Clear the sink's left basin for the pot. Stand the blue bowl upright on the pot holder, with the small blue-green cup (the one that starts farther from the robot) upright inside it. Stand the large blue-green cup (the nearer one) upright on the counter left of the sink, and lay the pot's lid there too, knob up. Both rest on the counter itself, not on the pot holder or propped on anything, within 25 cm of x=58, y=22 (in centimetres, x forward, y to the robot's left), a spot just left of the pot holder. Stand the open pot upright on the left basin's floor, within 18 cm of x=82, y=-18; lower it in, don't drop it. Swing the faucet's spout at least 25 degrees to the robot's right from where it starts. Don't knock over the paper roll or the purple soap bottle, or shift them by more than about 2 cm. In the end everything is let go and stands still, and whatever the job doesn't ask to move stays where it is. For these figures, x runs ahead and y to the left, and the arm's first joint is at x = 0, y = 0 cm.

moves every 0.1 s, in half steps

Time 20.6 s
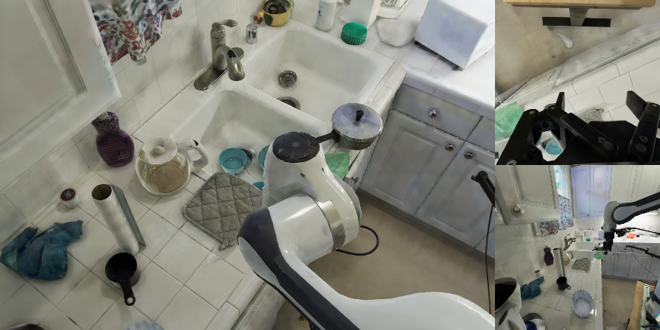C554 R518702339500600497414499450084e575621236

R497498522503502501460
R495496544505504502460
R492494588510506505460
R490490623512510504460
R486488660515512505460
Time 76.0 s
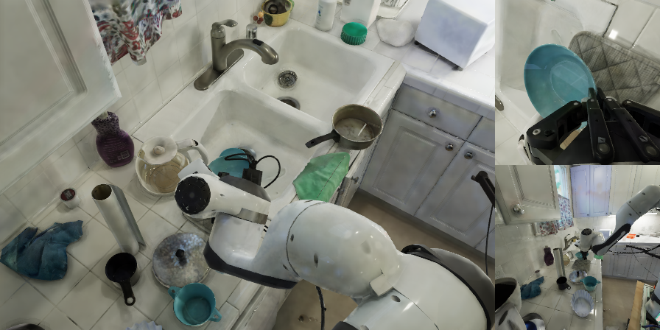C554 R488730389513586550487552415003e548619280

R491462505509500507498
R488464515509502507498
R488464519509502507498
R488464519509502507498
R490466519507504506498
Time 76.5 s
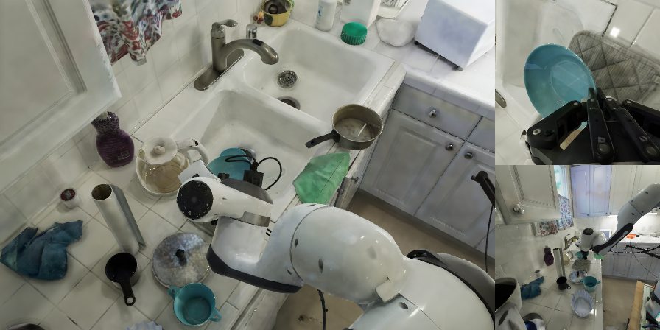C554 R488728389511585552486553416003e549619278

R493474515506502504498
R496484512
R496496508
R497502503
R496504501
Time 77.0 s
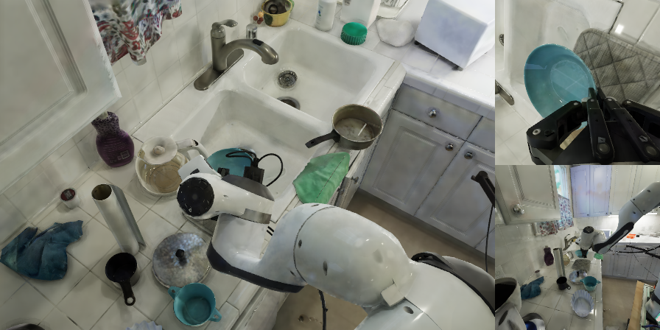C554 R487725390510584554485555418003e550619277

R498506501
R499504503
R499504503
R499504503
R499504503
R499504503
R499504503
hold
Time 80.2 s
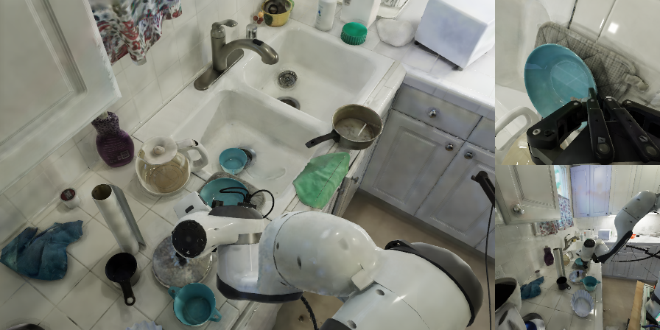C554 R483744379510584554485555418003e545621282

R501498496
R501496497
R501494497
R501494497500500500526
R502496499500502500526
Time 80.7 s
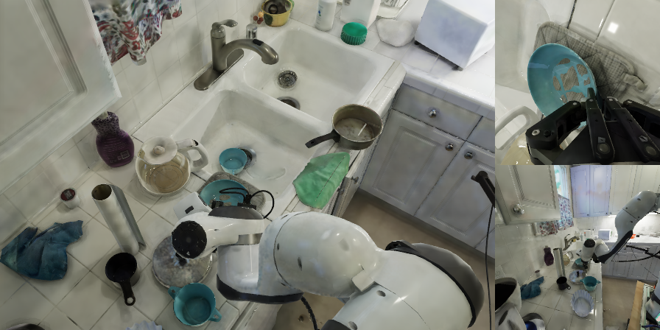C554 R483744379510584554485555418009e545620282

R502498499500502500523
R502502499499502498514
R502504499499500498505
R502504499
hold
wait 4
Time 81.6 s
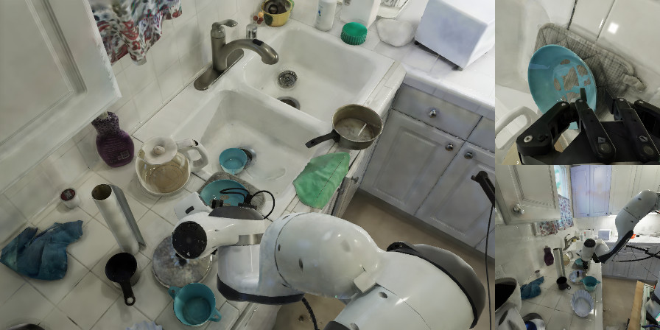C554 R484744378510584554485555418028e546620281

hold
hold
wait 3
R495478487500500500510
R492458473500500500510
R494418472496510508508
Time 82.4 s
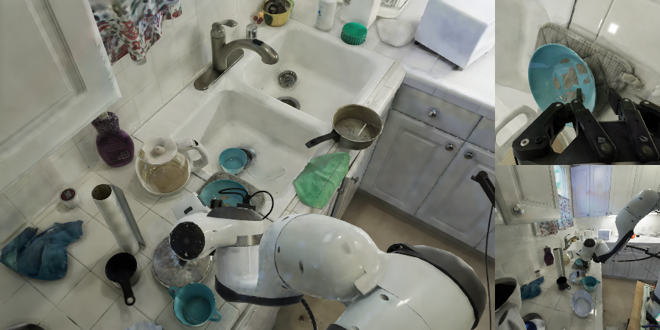C554 R483742377510584554484555418038e546620280

R500384472495520515500
R518398527489538529500
R534426581485552540500
R544462633481562547500
R547490668479568552500
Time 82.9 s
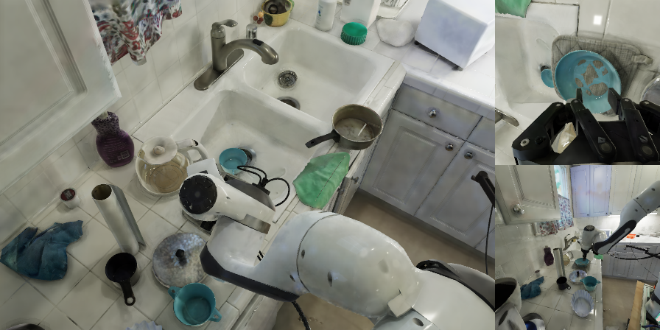C554 R488727385506590544451541423038e551618276

R538506686478570555500
R526514693480570556500
R519518697480570556500
R518516700481570554500
R520526706481570554500
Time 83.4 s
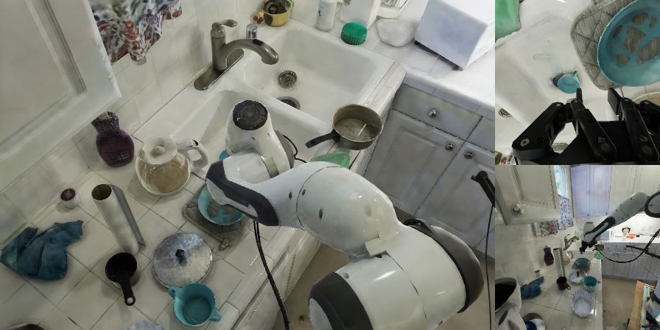C554 R496727416491594532412507453038e547625295

R522536707479570552500
R519564704480566550500
R514590701481562547500
R503626682487552539500
R493652667488542532500
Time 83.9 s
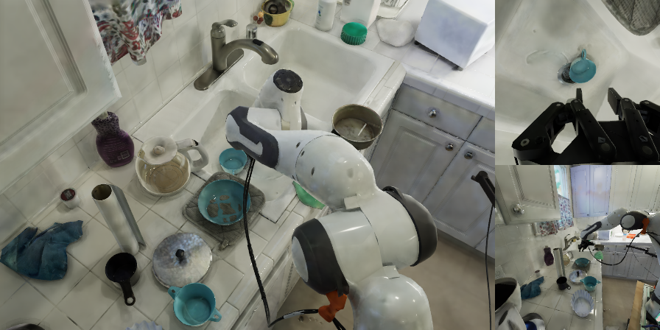C554 R503739447476593527403478490038e545644319

R482674638494528524500
R477684619497520516500
R475676601500512511500
R476664592505508507500
R478628578507506506500
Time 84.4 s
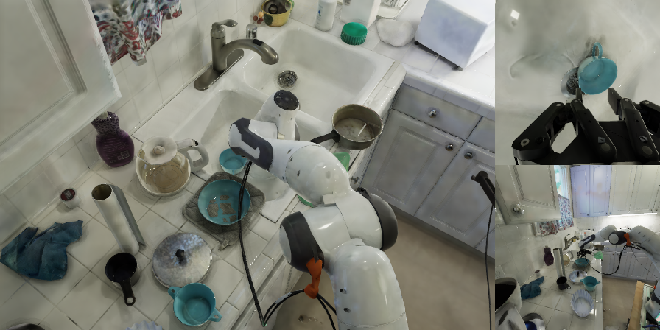C554 R501772460472593524404472500038e543671336

R482596568508506505500
R488552554508506505500
R490520544508504504500
R493500534506504504500
R494494525506504504500
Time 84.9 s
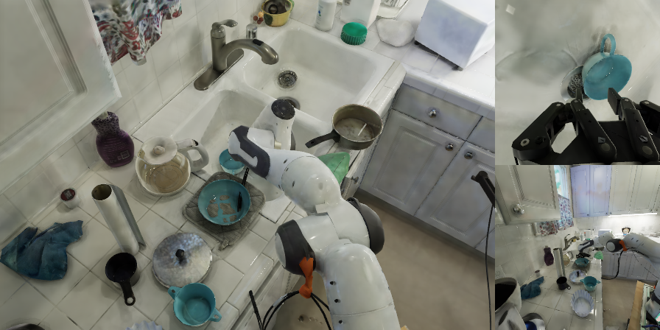C554 R500781466471592526404470500038e542685339

R496496518
R497500514
R498504511
R498506507
R499504504
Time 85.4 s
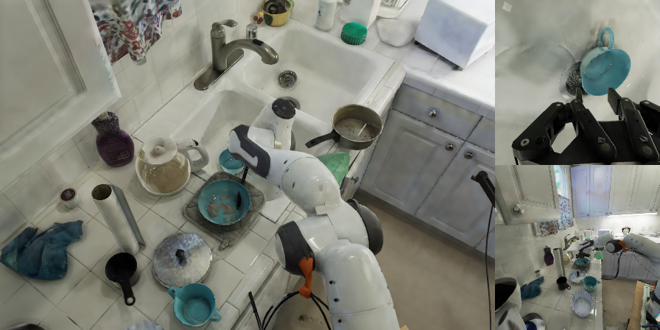C554 R499781468471592527405469501038e542687339

hold
hold
hold
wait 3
R501518497
R501538497
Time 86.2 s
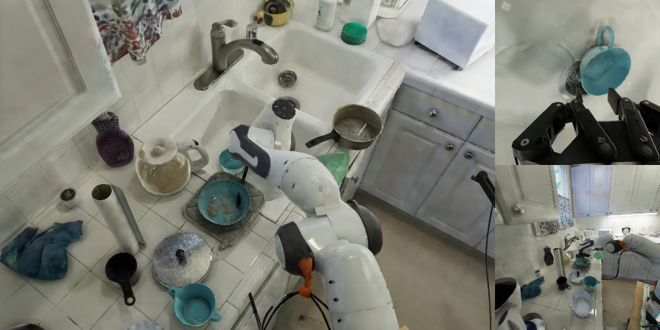C554 R499782468470591528405469501038e542688340

R501558497
R499570498
R498570501
R495564504
R494540507
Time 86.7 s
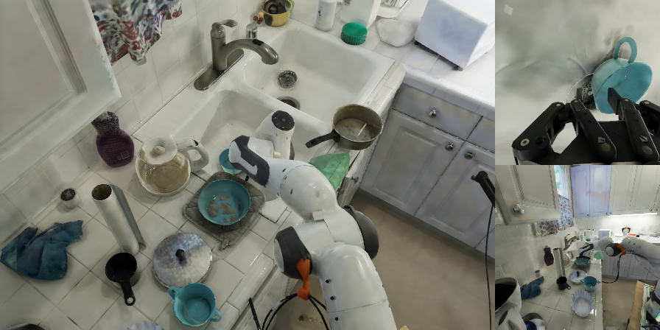C554 R500794467471592527405469502038e542694340

R493520509
R493504509
R492498507
R493496505
R492500503
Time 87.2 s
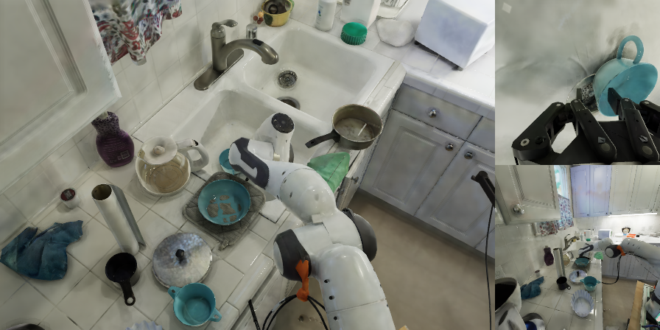C554 R500795468471591528405469502038e542697340

R494502502
R498504501
hold
hold
hold
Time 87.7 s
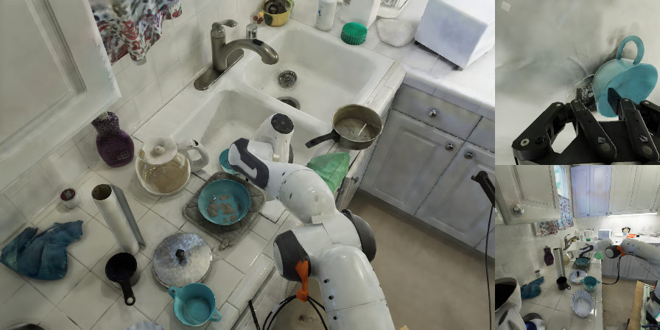C554 R499795468470591528405469501038e542698340

hold
hold
R499498498497500499462
R499500498497500499462
R499500498497500499465
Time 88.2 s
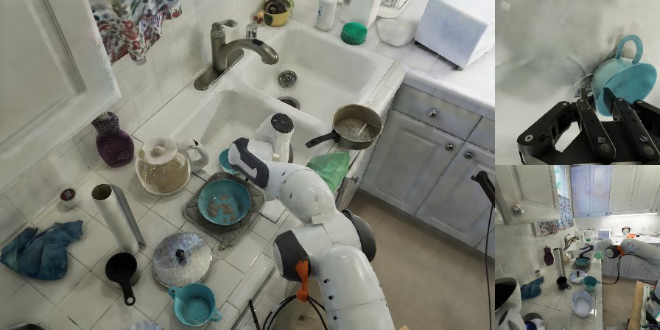C554 R499795468470591528405469501021e542698340

R501500497499500498474
R501502497499500498484
R501502497499500498493
hold
hold
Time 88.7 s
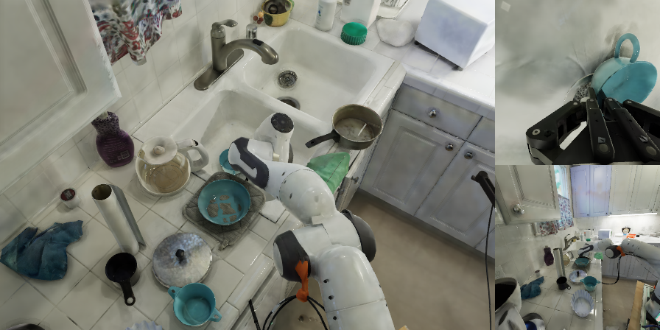C554 R499795468470591528405469501004e542699340

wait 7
R504502499
R504502499
R504502499
hold
hold
hold
hold
hold
R502476499
R502450499
R501406496
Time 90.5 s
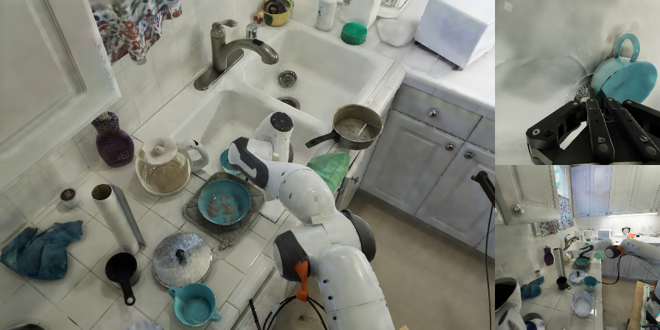C554 R500794468472592528405470501004e542696340

R497364491
R492322473498494501497
R492296454497490499496
R492284437497488497497
R493284424498486494497
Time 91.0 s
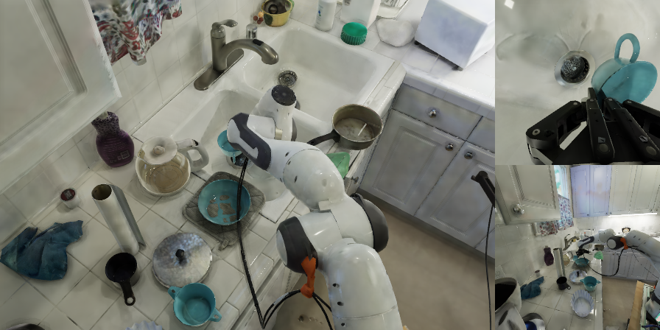C554 R499765468471592528404471497004e543676337

R494290413497482492497
R493296405497480492497
R490314380498472494497
R488332357501466496497
R484376321501456496497
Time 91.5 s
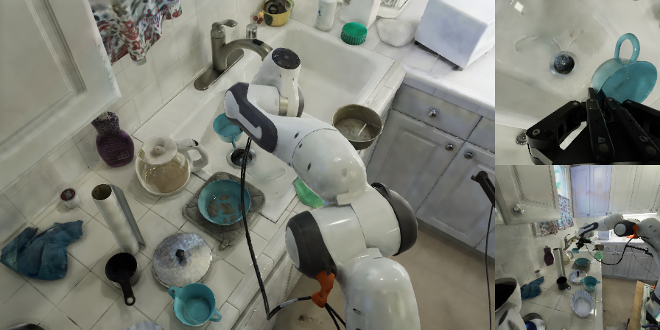C554 R498731454473593523404475486004e545650324

R478414293501448497497
R474456282500446500497
R474482284501446502497
R479492320502456506497
R483494359505464507497
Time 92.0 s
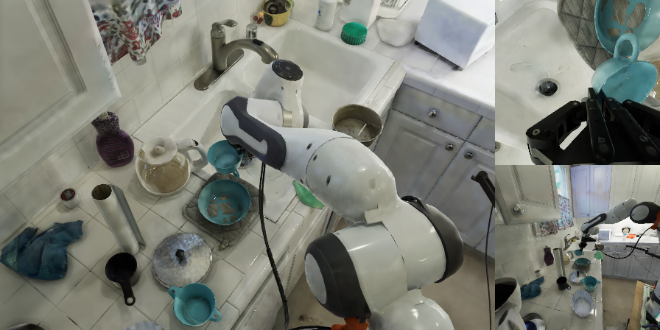C554 R496725423471595511411477460004e548631306

R487490411507478508497
R486486450510486509497
R484484474510492509497
R482482485510494509497
R479480490510494509497
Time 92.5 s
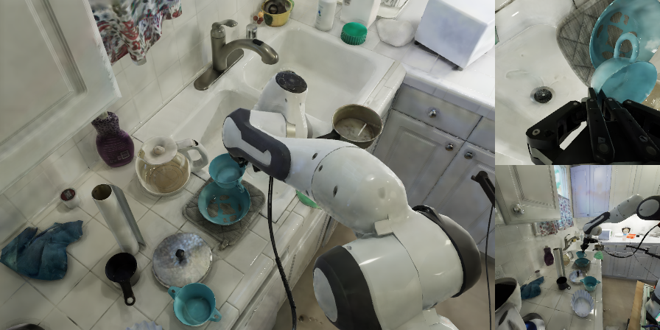C554 R497726415470595510414477455004e550627300

R476480494508494510497
R480482492507496508497
R489486493504498505497
R497492497
hold
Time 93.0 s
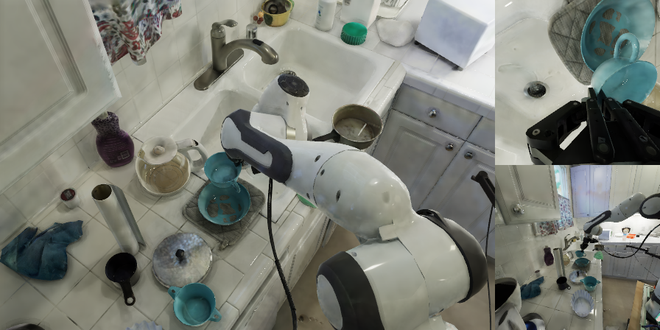C554 R494723414466593512415476453004e551626298

hold
R499504504
R497504503
R497504503
R497502503
R497502503
R497502503
R497502503
R498502505
R497502486
R495502468
R492518437
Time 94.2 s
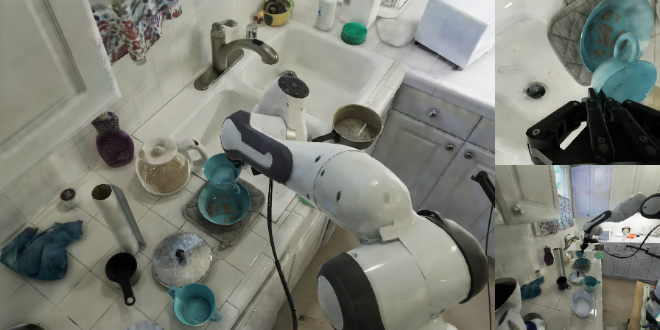C554 R494724412466593512416475453004e551625297

R491528412
R498552420
R503570437
R509570461
R509562478
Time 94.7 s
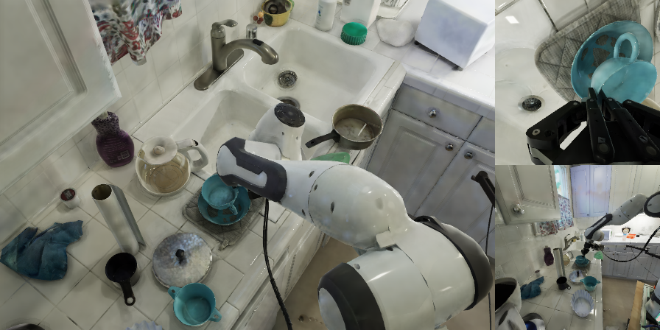C554 R493735402466593512415475453004e550624294

R507548489
R501540497
R497526499
R497514499
R497506499
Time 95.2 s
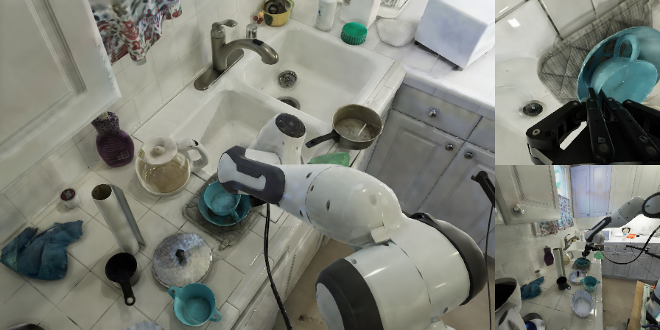C554 R493740402466593512415475454004e550625296

R497506499
R497508499
R497508499
R497506499
R497506499
R497508499
R499508498
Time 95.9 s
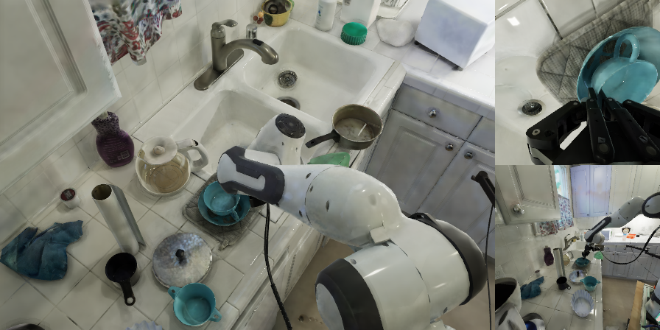C554 R493740402466593513415475453004e550625296

R499508498
R501508497
R501506497
R501506497499500498515
R501506497499500498515
R501506497499500498514
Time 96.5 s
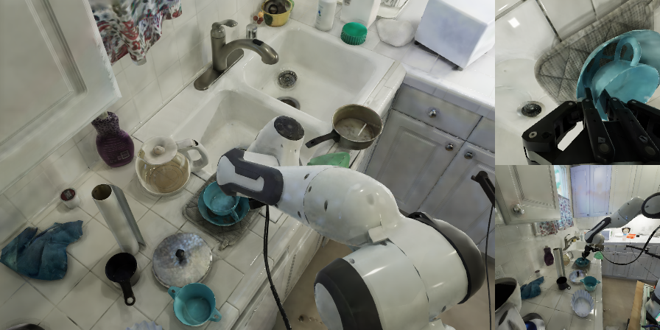C554 R493742401466593512415476453016e549625296

R501496504
R505484507
R505480507
R505480507
R503482503
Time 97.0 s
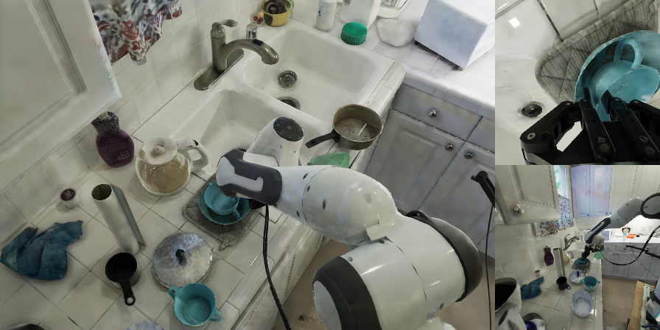C554 R493743402466593513415476453019e549626297

R502486499
R501492496
R502498493
R502502493
R502504493
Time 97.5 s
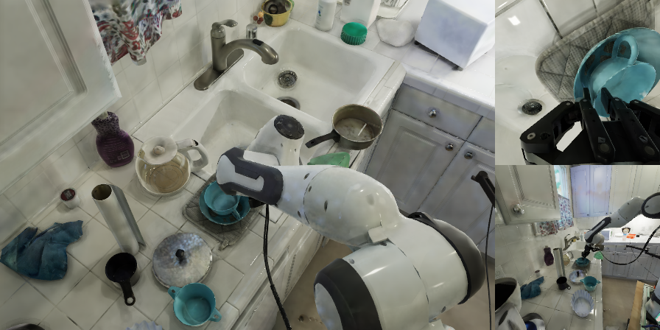C554 R493741402466593513415476452019e549625296

R502502495
hold
hold
hold
hold
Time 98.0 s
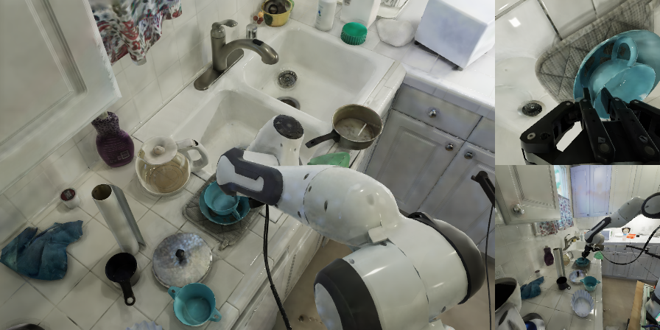C554 R493741402467593512415476453019e550625296

R509476497
R519452493
R545414496501496497500
R571384502502492495500
R612400532503480486500
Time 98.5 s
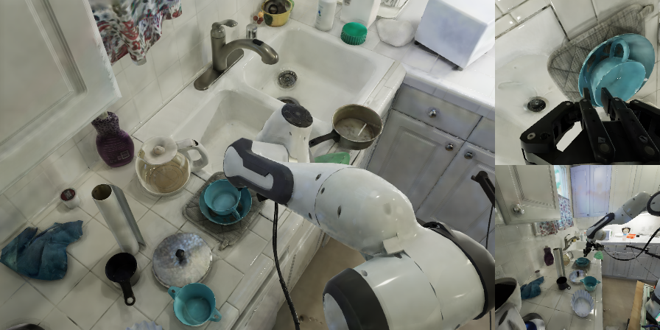C554 R500731401469594512416478451019e552623291

R640430562505468479500
R656470590507458472500
R659500610505452468500
R655518622505450468500
R648526631505448466500
